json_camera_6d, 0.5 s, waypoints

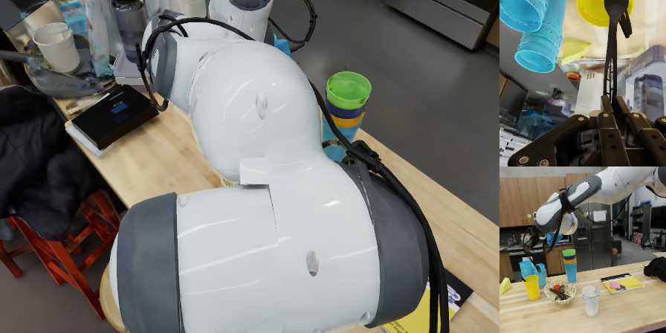R -55 -267 875, -15 -9 98, -93 36 -11, 10. Camera 813, -1 -62 -78
{"arm": {"position": [-0.055, -0.267, 0.875], "rotation": [0.345, 0.928, 0.142, -0.926, 0.362, -0.109], "gripper": 0.010}}

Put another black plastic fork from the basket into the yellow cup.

{"arm": {"position": [-0.069, -0.290, 0.886], "rotation": [0.383, 0.876, 0.292, -0.903, 0.421, -0.079], "gripper": 0.000}}
